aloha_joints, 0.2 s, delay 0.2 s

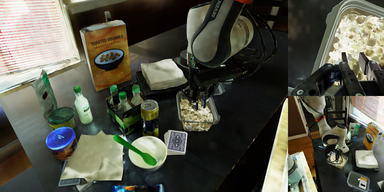R joints 5 14 -11 -154 7 160 27, 371 -51 67, -12 2 -99, 63 77 -6, 26. Camera 206 496 533, 49 -63 -60, -81 -58 -5
[0.086, 0.251, -0.199, -2.684, 0.121, 2.799, 0.477, 0.30]

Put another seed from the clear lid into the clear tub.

[0.101, 0.122, -0.251, -2.693, 0.040, 2.682, 0.518, 0.29]
